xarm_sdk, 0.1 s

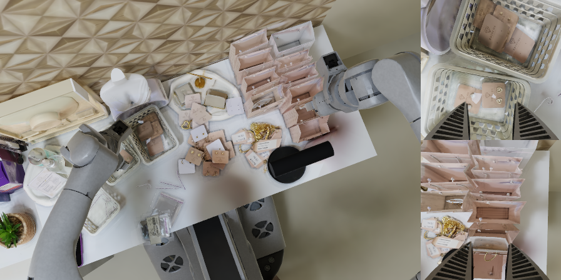R 512 -395 227, 9 1 -100, 0 -100 -1, 48. L 582 175 85, 0 0 -100, -86 -51 0, 64. Camera 388 -42 1386, 11 -4 -99, -35 -94 0
right.set_servo_cartesian([511.9, -395.2, 227.4, -179.7, -5.4, 0.0])
right.set_gripper_position(342)
left.set_servo_cartesian([582.0, 175.4, 84.5, 179.9, -0.2, -59.2])
left.set_gripper_position(451)

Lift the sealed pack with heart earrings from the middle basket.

right.set_servo_cartesian([511.4, -395.2, 227.4, -179.7, -5.4, 0.0])
right.set_gripper_position(313)
left.set_servo_cartesian([581.4, 173.3, 85.0, 179.7, -0.3, -59.0])
left.set_gripper_position(448)
